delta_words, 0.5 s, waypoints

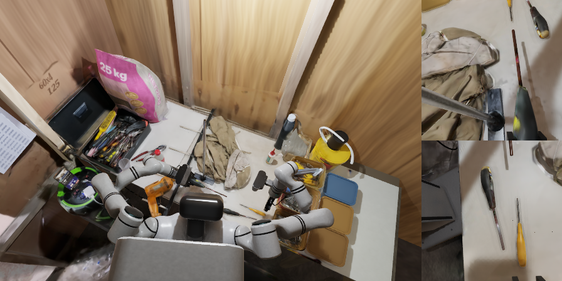R 299 1239 365, -6 99 -16, 44 17 88, 27. L -74 1302 521, 53 84 9, -39 34 -86, 33. Camera 1373, 2 86 51, 100 -2 0

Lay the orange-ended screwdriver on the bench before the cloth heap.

R right 0 tipaway 0 open 1 L right 14 down 27 near 6 tipaway 1 cw 1 tipright 3 close 33
